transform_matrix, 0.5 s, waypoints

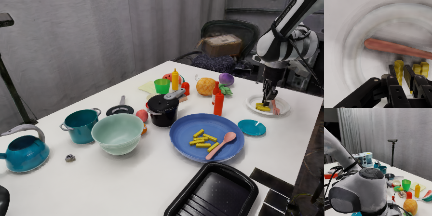R 478 -302 23, 0 -1 -100, -49 87 0, 20. Camera 295 572 492, 57 -63 -53, -76 -65 -4
matrix: -0.869 -0.495 -0.003 0.478 -0.495 0.869 -0.006 -0.302 0.005 -0.004 -1.000 0.023; gripper: 0.020

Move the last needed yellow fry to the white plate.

matrix: -0.900 -0.436 -0.003 0.484 -0.436 0.900 0.003 -0.262 0.002 0.004 -1.000 0.082; gripper: 0.030
